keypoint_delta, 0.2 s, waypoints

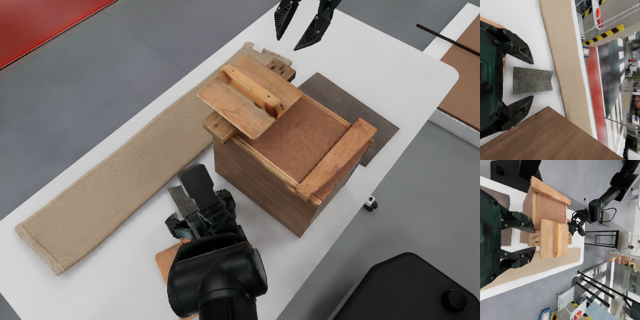R 92 495 568, -48 73 -48, -75 -6 66, 38. L -109 766 350, -37 72 59, 85 1 53, 84. Camera 780, 0 85 52, 100 0 0

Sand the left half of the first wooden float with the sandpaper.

R500500500497500503503500497 L500507499502501500502501500
